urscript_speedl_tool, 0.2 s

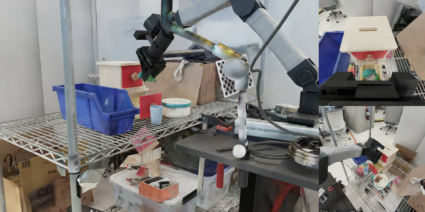R -43 123 1150, -49 72 49, 70 0 71, 34. Camera 283, 0 20 98, 100 0 0

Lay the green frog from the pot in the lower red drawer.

speedl(in_tool([0.002, 0.000, -0.005, 0.00, 0.00, -0.02]), a=5)
rq_move(221)
